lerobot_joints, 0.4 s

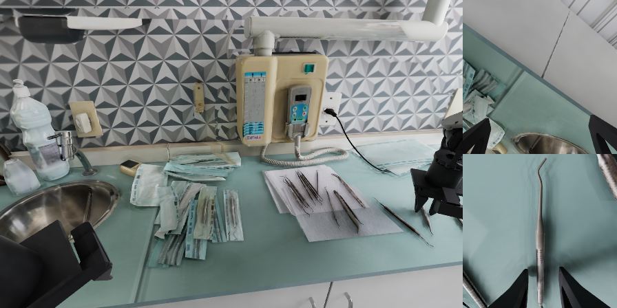R joints 30 -146 -3 97 -7 37 36, 596 -414 14, 11 -6 -99, 45 89 -1, 27. L joints -18 92 49 -150 9 14 91, 306 251 125, 36 -5 -93, -62 73 -28, 89. Torso joints -520. Base. Camera 150 59 394, 89 1 -45, 0 -100 -1
{"right_j1.pos": 30.1, "right_j2.pos": -146.2, "right_j3.pos": -3.1, "right_j4.pos": 97.0, "right_j5.pos": -6.8, "right_j6.pos": 36.9, "right_j7.pos": 36.1, "right_grip.pos": 30, "left_j1.pos": -18.1, "left_j2.pos": 91.7, "left_j3.pos": 48.5, "left_j4.pos": -149.5, "left_j5.pos": 9.0, "left_j6.pos": 14.0, "left_j7.pos": 91.1, "left_grip.pos": 99, "t1.pos": -520.0, "forward.pos": 0.0, "left.pos": 0.0, "turn_left.pos": 0.0}

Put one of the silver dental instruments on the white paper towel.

{"right_j1.pos": 30.1, "right_j2.pos": -145.9, "right_j3.pos": -3.1, "right_j4.pos": 97.0, "right_j5.pos": -6.7, "right_j6.pos": 36.9, "right_j7.pos": 36.1, "right_grip.pos": 0, "left_j1.pos": -18.1, "left_j2.pos": 91.7, "left_j3.pos": 48.5, "left_j4.pos": -149.5, "left_j5.pos": 9.0, "left_j6.pos": 14.0, "left_j7.pos": 91.1, "left_grip.pos": 99, "t1.pos": -520.0, "forward.pos": 0.0, "left.pos": 0.1, "turn_left.pos": 0.0}
